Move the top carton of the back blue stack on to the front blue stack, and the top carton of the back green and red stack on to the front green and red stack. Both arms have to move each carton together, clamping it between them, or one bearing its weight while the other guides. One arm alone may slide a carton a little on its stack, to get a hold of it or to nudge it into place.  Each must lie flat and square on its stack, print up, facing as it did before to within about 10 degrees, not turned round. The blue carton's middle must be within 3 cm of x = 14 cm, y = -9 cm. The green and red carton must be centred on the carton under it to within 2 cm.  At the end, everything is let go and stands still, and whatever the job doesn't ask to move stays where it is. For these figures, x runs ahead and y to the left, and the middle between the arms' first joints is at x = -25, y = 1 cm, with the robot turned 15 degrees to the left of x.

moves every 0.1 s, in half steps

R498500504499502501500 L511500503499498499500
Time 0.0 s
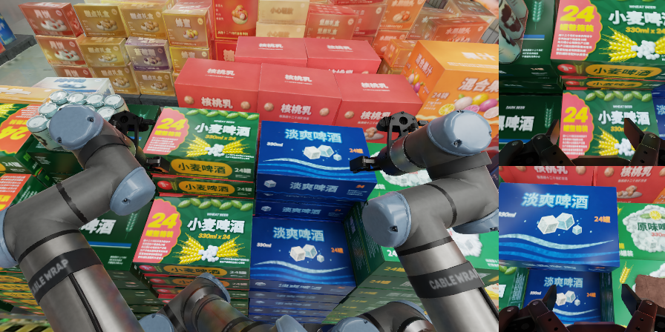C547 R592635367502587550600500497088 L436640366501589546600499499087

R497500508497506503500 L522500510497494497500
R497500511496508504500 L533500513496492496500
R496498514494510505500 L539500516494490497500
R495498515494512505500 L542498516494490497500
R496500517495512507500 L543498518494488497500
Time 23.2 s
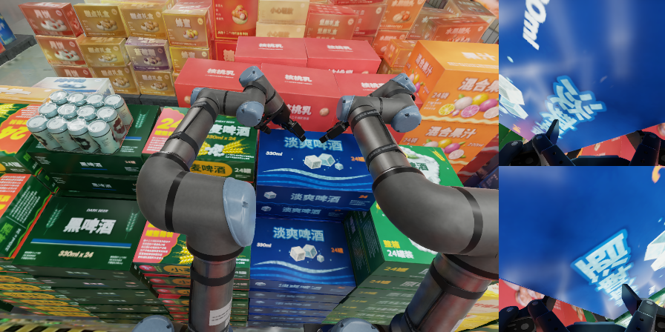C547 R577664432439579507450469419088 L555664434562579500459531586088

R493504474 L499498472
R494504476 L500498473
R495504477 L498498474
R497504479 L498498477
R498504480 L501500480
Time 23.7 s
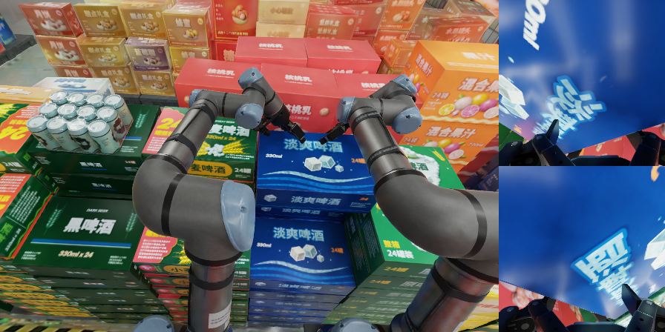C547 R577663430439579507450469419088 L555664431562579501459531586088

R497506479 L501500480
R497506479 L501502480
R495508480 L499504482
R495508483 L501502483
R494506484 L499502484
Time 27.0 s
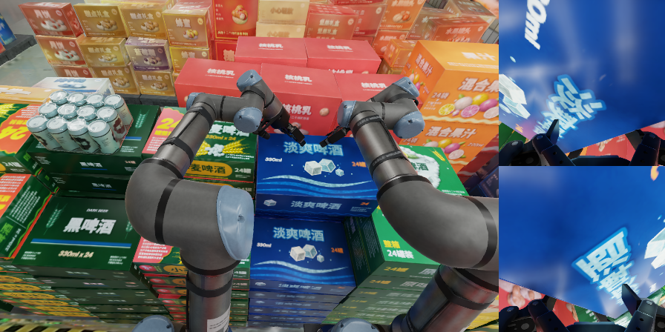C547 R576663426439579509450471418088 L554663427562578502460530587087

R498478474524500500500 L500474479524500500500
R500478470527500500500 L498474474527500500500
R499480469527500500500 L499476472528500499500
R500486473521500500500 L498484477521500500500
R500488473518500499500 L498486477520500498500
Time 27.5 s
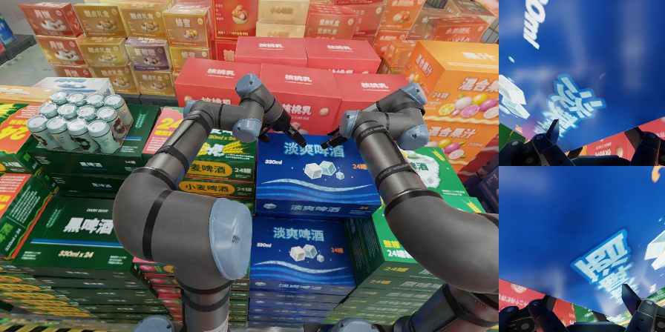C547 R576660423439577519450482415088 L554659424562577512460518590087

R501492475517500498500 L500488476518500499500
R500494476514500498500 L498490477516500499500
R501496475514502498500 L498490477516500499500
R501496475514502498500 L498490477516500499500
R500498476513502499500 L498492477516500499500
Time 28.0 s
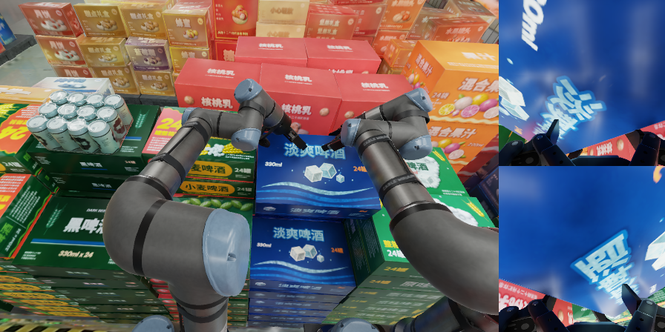C547 R576657420439575526450490414088 L553658421563576519460511591087

R501502480510502499500 L499492482513500499500
R501502480510500499500 L499492482513500499500
R502502482507500499500 L498494483511500501500
R501502483507500499500 L498494483510500499500
R501502483507500499500 L499494484510500499500
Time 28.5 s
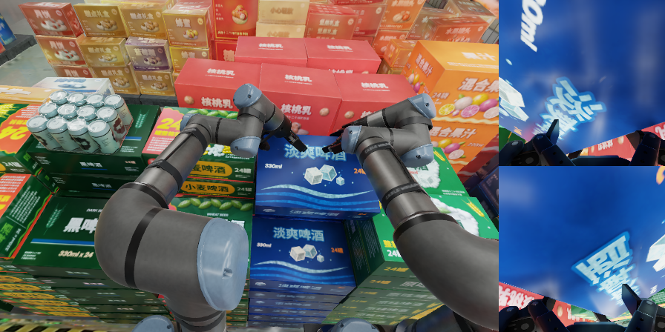C547 R576657417440574531450495413088 L553657419563574523460505591087

R501502486 L499496487507500499500
R501502486506500500500 L499496487507500499500
R499502487 L501496489507500499500
R499502487504500499500 L501496489506500500500
R499502487504500499500 L499496490506500500500
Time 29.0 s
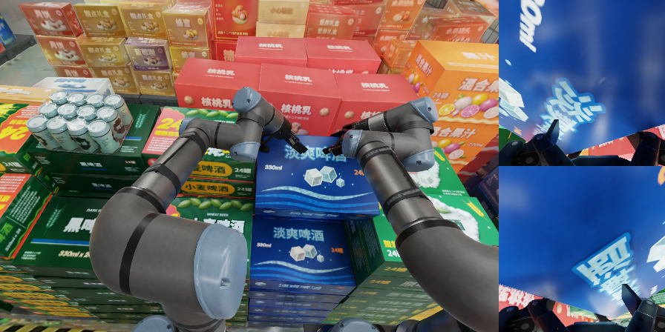C547 R576656416440573533450498413088 L553657417563573526460502592087

R501502489 L499496490506500500500
R501502489504500499500 L499496490506500500500
R500500492 L499496490506500500500
R500500492506500500500 L499496490506500500500
R500500492 L499496490506500500500
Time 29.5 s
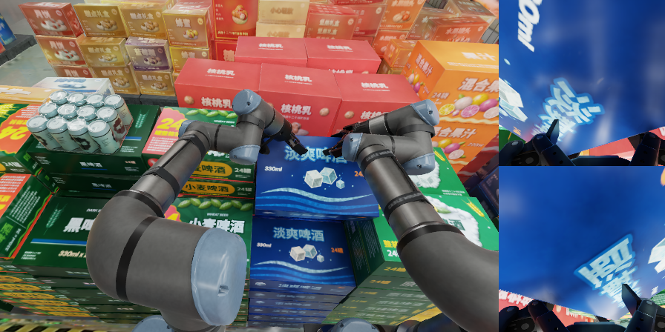C547 R576656415440572535450501413088 L553656416563572528460500592087

R499500490506500500500 L499496490507500499500
R499500490506502500500 L499496490507500499500
R499500490507502499500 L499496490508500500500
R499500490507502499500 L500494492508500500500
R500500492 L499496493506500500500
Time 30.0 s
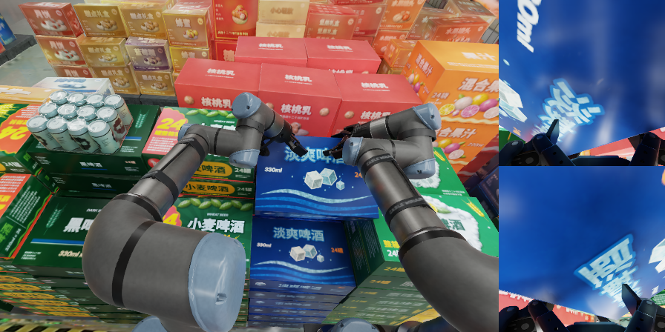C547 R576656414440571538450504414088 L553656415564571530460497592087

R502502493 L500496494
R500502494 L499498496
R500502497 L499498496
R500502497
hold
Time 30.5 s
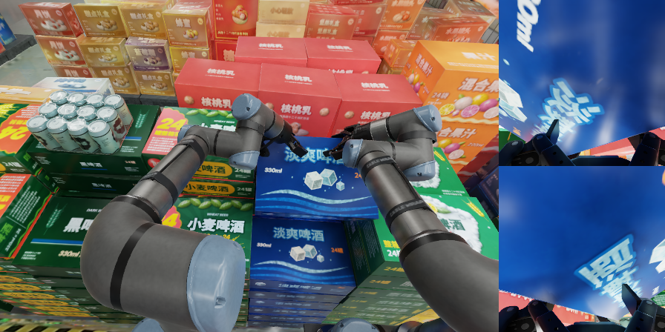C547 R576655413440570539450505414088 L553655414564571531460496592087

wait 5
R500504494 L501502499
R498506491 L499504496
R498508489 L499506493
R496510487 L498508491
R497512484 L496508490
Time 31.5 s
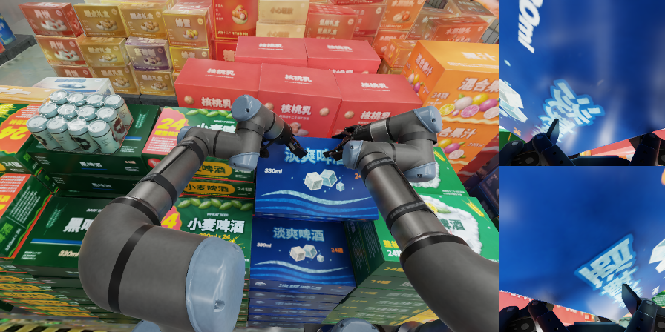C547 R576656412441570539450506414088 L553656413564571531460495592087

R497512484 L496508490
R495500483 L498506491
R497486481 L497504494
R500500500 L500500500
L500500500
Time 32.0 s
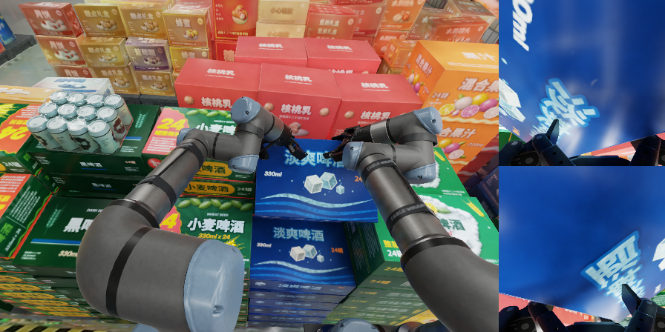C547 R575656411440570539450505414088 L553656412564570531460495592088

L500500500
L499500499
L497498497
L496496496
L497498497
L497498497
hold
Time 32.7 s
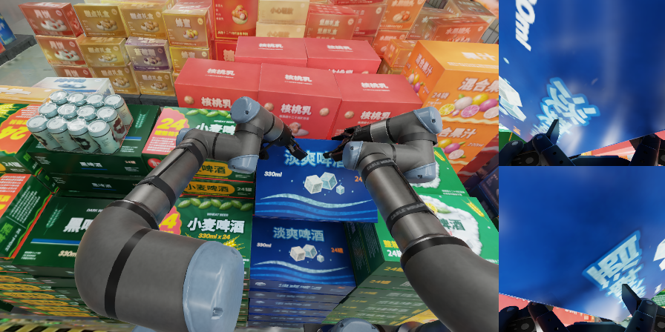C547 R575656412440570539450505414088 L552656412564571531460495592087

hold
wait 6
R500500500501500499460
R500500500501500499460 L501502501
R500498500501500499460
L500502503
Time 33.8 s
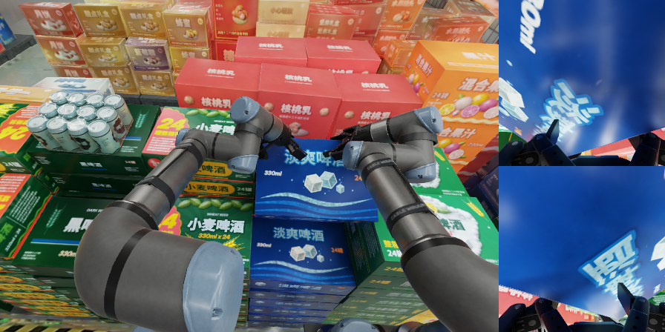C547 R575655412441570539450506414078 L552656412564571531460495592087

R502496493500500500460 L500504503
R505492490499500501460 L500504503
R505486487500500500460 L500504503
R504482486500500500460 L501504501
R504474483500500500460
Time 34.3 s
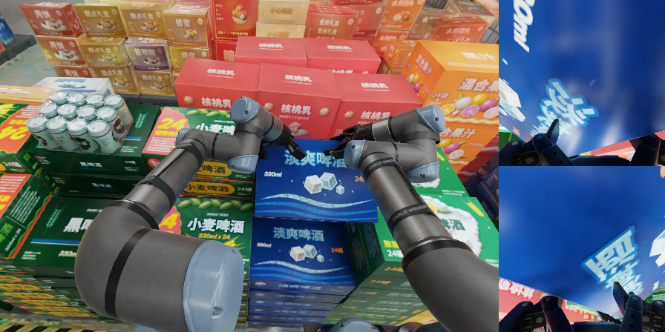C547 R576654411440570539450505414070 L552656412564571531460495592087

R504468480500500500460
R502462479500500500460
R500500500 L500500500
R500500500500500500505 L500500500
R500508506500500500510 L496496493
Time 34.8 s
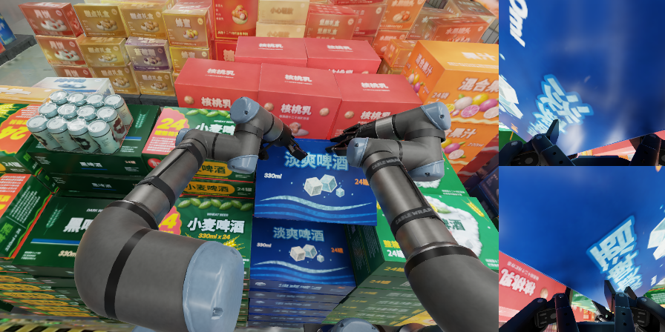C547 R576651409441570540449506414045 L553656411564570531460496592088

R501508504500500500515 L496494493
R507496502497500500519 L496494490
R513498502500500500513 L496492490
R511496503 L496494493
R508498503 L497496494
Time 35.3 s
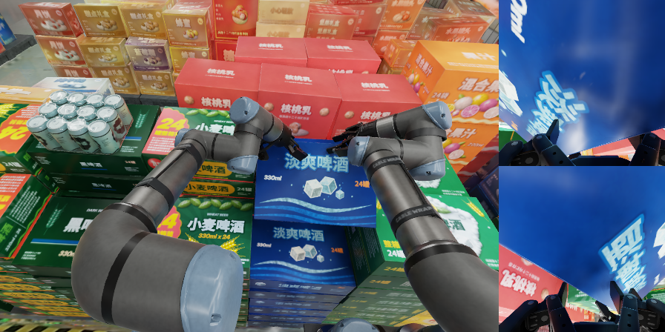C547 R577651410441570539449505414062 L552655410564570531460496592088

R504500502 L497496497
L497498497
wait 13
L500500503499500499500
L501502504
L501502507494500500500
L502502509493500498500
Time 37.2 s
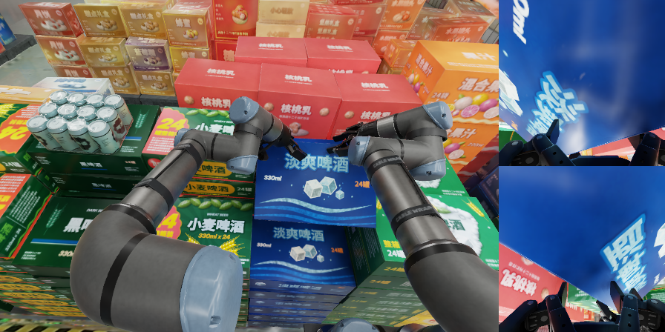C547 R577650410440570539450505414063 L552655410564571531460496592087

L502502511492500500500
L501504513492500500500
R503500500 L502504514490500501500
R501498499 L501506516490500501500
R500496497 L501506518487500501500
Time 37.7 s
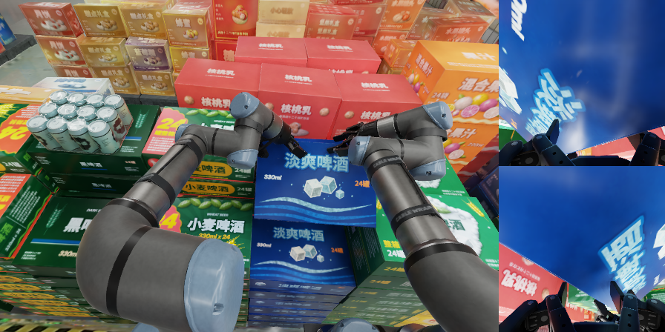C547 R578651410441570539449506414062 L552656412564572527460501592088

R500492494 L501508518487500501500
R500482492 L501508518487500501500
R499472487 L499508517489500502500
R499464484 L501508516490500501500
R499458482 L499506514490500501500
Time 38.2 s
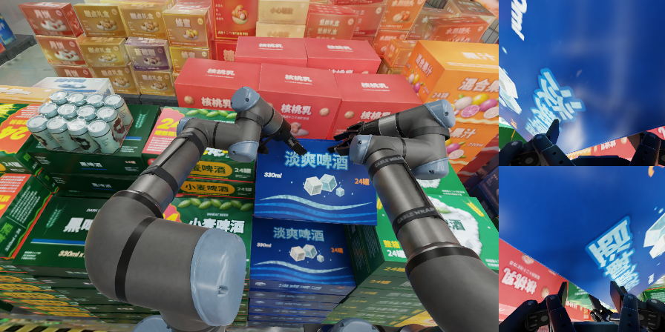C547 R578649409441570539449505414062 L552656414563574523460506592088

R505460476501500501492 L499506511494500500500
R511464471501498501492 L500504508
R517468468501498504492 L500502506
R520472466503498506490
R523474463503498506500
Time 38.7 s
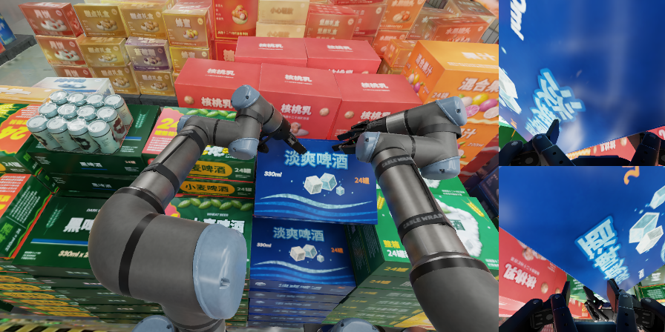C547 R580643405440569539450505414054 L552657415564574521460508591088

R523474463504498504500
R523476460504498504500
R522478464504498504500
R520478463504498504493
R519478461505498506493
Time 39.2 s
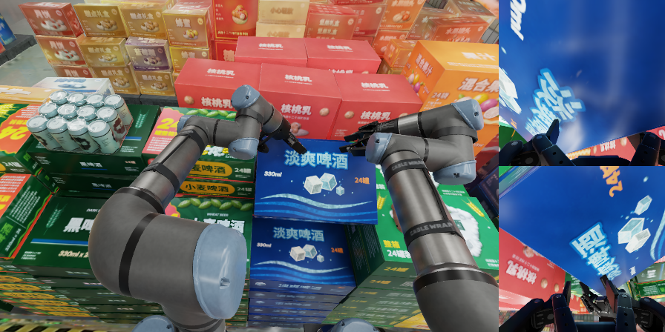C547 R583640400438567540451506413052 L552657415564574521460508591088

R519478461505498506493
R519478458505498506490
R519478458505498506500
R519478458504498507500
R519476458504498507500
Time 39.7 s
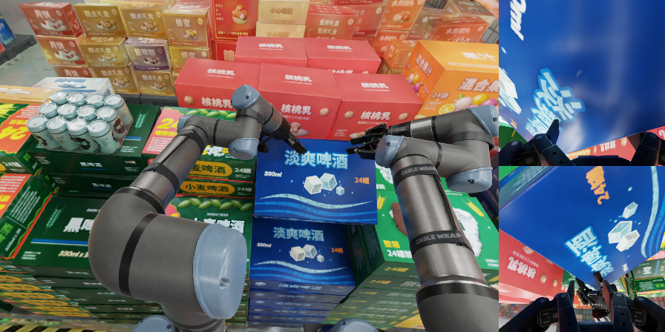C547 R586637394435564541451506413043 L552657415564574521460508591088

R517478463504498507500
R516478461505498506494
R515478460505498506494
R516478458505498506494
R515478457505498506490
